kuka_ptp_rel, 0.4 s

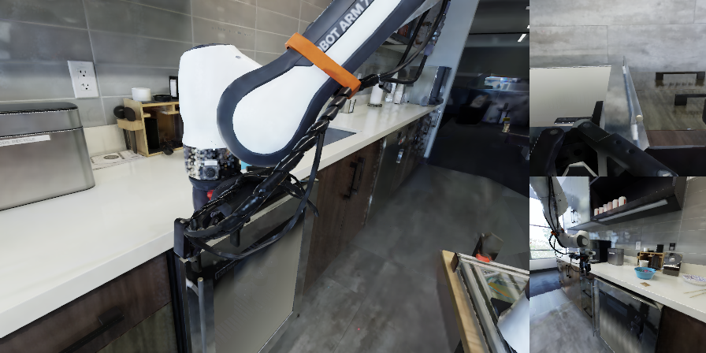R joints 10 21 7 -118 -4 138 33, 559 173 6, -3 1 -100, 24 97 0, 88. Camera 337 482 332, 37 -84 -40, -90 -42 5

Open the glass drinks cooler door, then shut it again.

PTP_REL {A1 0.13, A2 -0.09, A3 -0.14, A4 0.06, A5 0.06, A6 -0.09, A7 -0.06}
GRIP(88.5)
